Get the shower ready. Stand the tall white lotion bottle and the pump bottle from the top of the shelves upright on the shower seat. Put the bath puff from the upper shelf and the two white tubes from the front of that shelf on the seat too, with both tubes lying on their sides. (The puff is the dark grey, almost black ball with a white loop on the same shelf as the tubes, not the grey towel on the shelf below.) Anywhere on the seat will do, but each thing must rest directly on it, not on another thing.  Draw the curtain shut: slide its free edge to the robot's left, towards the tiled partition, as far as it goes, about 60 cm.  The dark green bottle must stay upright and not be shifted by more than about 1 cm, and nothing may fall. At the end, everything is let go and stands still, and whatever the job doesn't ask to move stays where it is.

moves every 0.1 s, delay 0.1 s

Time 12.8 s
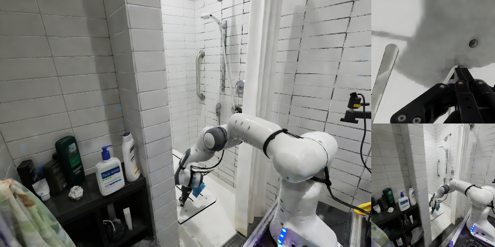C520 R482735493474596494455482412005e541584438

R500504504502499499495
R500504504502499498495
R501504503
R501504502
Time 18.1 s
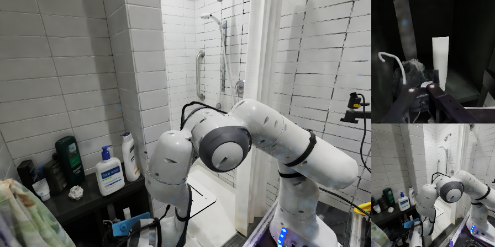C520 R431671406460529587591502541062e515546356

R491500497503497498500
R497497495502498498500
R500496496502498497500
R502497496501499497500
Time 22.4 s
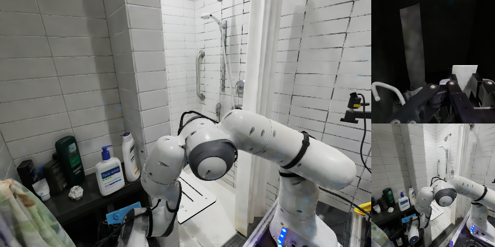C520 R418672424456525586589499545023e511555363

R516489478
R525487468
R534486461
R538485461499503501490
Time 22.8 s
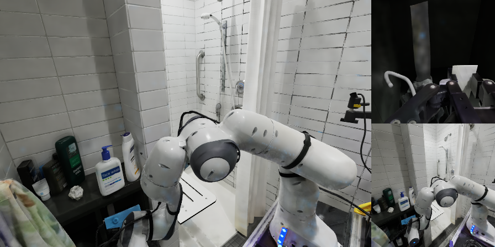C520 R418673417454526585588499548023e511554361

R539484465500504501490
R532484479500505501490
R525482492501505502490
R518480502501505502490
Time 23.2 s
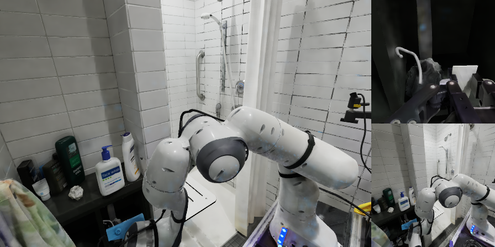C520 R424674406453528584587499549023e513551355

R515480506501505502490
R514480506501505502490
R513481506501505502490
R512484504501504502490
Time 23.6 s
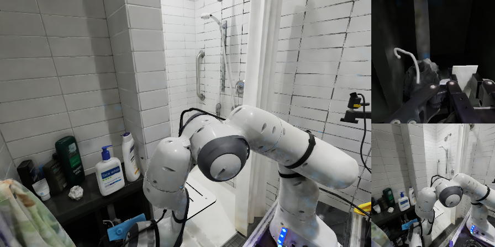C520 R426672406454527585588499548023e514550355

R509489502500503501490
R506495501
R503499501
R500502501
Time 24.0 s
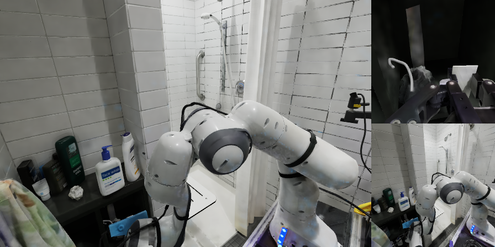C520 R429668407457526586589500545023e515546355

R499503500
R498503500
R497502499
R497502499
R497502500
R497502500
R497502500
R497502500
R510502500496503498490
R523502501492506496490
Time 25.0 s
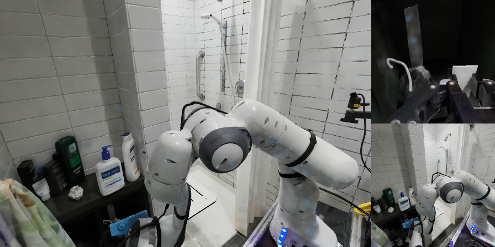C520 R429668407457527586590500544023e515545356

R545501502484511493490
R563497502477515491490
R579491504470519490490
R588486506466521490490
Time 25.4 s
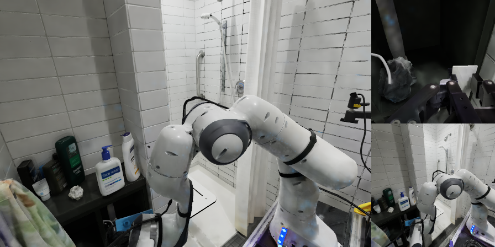C520 R440671408470539587595501532023e517540360

R594483508465522492490
R597482510464523494490
R598484512464524496490
R597485513465525498490
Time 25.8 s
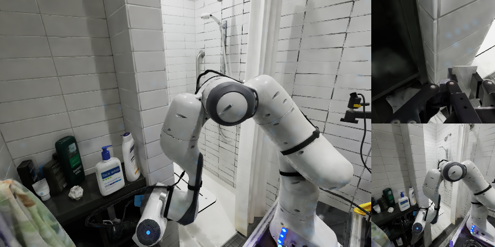C520 R464670413495567574600501506023e525523373

R594487517466526501490
R590489520467527504490
R583493526469529507490
R577496532471530510490
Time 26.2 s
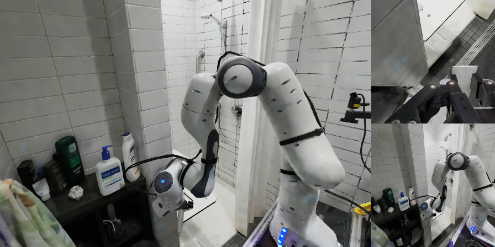C520 R491669421514587548597497476023e538512387

R565502541474532513490
R556507547478533515490
R542515554483534516490
R532521559486534517490
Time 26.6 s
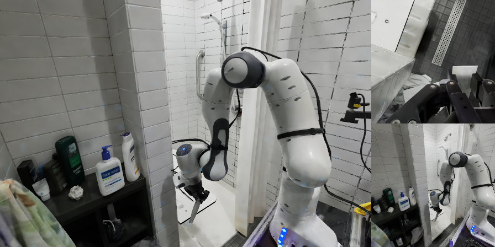C520 R512671435517597518583496444023e549509403

R518530563490535517490
R507538567492535517490
R494544571495536516490
R485548574497536515490
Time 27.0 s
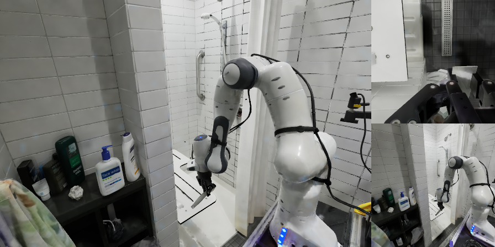C520 R521678455507600503555498417023e557515419

R476552575499536514490
R470554575500537514490
R464556574501538514490
R460557573501538514490
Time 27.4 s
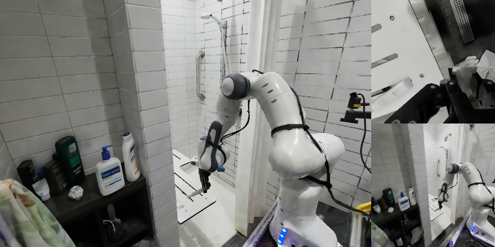C520 R518691476496600499520500402023e560530436

R457559571502537513490
R455560571502537513490
R455562567503534512490
R456564563504532511490
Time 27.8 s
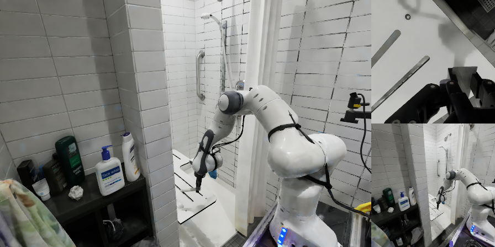C520 R508706494485599502482499402023e559550445

R464562552505525509490
R471559543505519507490
R478552531506512505490
R484544524506508503490
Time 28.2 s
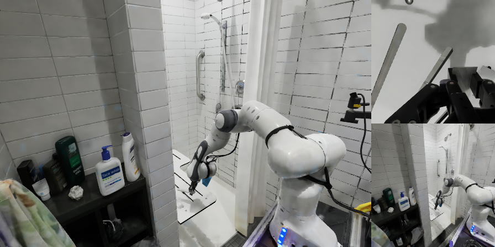C520 R499723506479598507457497410023e556571448

R488535519505504502490
R491528516505502501490
R493521514505501501490
R494517511504500500490
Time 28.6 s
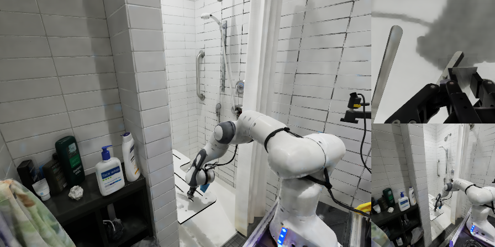C520 R497733509477597509452497412023e555584447

R495510509504499500490
R495506507504499500490
R496502506503499500490
R496501505503499499490
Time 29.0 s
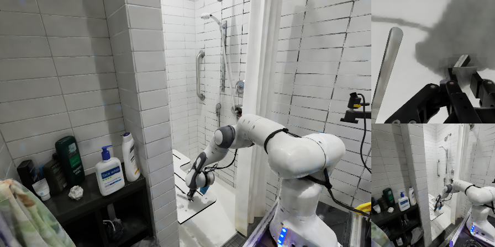C520 R497737510477597510452498413023e555589446

R497500505503499499490
R497500504503499499490
R498501504503499499490
R501501503
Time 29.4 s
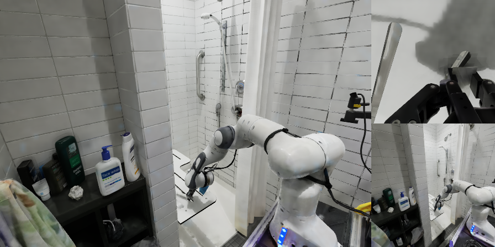C520 R496736510477597511452498412023e555589445

R502501503
R502500503
R502500502
hold
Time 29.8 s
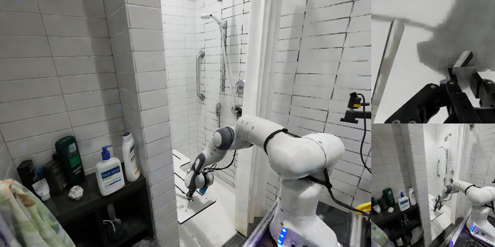C520 R496737511478597512453500412023e554589445

hold
hold
hold
hold
R500499499499500500524
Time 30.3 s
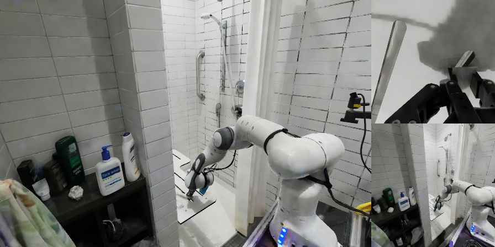C520 R496737511478597513452501412023e554590445

R500498499499500500524
R500487499499500500524
R500476499499499500516
R503456494499497499506
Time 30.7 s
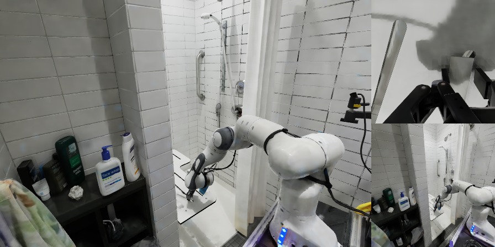C520 R496736512477596513452501412043e554588445

R507439487498494498500
R519426470496485495500
R531420455494477492500
R544421439493469488500
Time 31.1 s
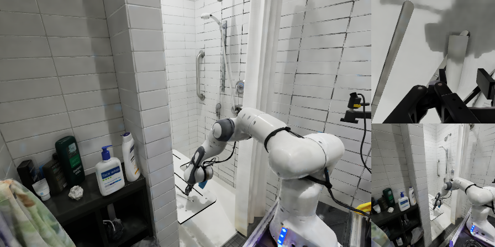C520 R494723512477596513457503410046e554576446

R553424426492463486500
R556428417492459484500
R557431413493457483500
R554433412496456482500
